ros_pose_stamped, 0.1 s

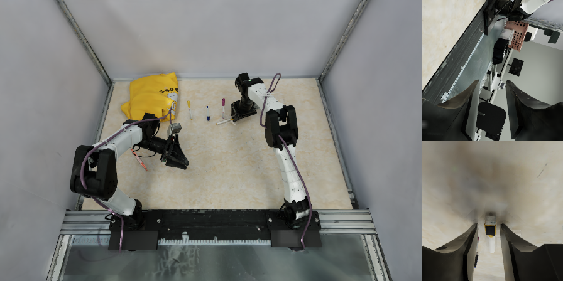R 490 -108 15, 13 8 -99, -94 -31 -14, 29. L 182 104 164, -21 -91 -36, 3 -37 93, 32. Camera -164 -20 961, 48 3 -87, 0 -100 -3
right_pose: {position: {x: 0.4902, y: -0.1079, z: 0.0149}, orientation: {x: -0.809, y: 0.583, z: -0.028, w: 0.069}}
right_gripper: {position: 0.0286}
left_pose: {position: {x: 0.1819, y: 0.1044, z: 0.1641}, orientation: {x: 0.823, y: -0.047, z: -0.093, w: 0.559}}
left_gripper: {position: 0.0316}

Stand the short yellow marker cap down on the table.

right_pose: {position: {x: 0.4909, y: -0.1136, z: -0.0054}, orientation: {x: -0.810, y: 0.582, z: -0.035, w: 0.058}}
right_gripper: {position: 0.0000}
left_pose: {position: {x: 0.1819, y: 0.1044, z: 0.1643}, orientation: {x: 0.823, y: -0.047, z: -0.092, w: 0.559}}
left_gripper: {position: 0.0318}
